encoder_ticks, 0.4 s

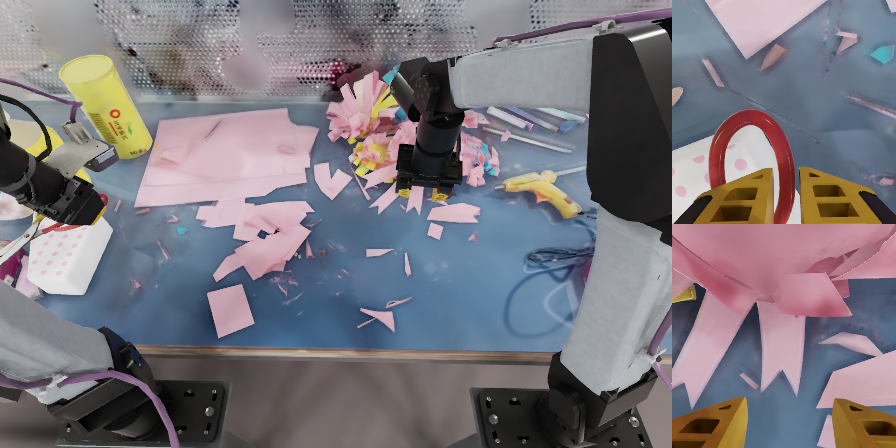R joints 24 112 80 -52 4 33, 356 -125 45, 13 -3 -99, -16 -99 1, 38. L joints 35 89 62 -53 14 60, 268 409 90, 27 -11 -96, -44 -90 -2, 9. Camera -85 11 546, 59 2 -81, 2 -100 -1
2319,3328,2960,1459,2098,2425,38,2442,3060,2749,1446,2207,2734,9

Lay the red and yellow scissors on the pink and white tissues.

2320,3354,2921,1530,2097,2426,37,2441,3081,2703,1489,2205,2734,0
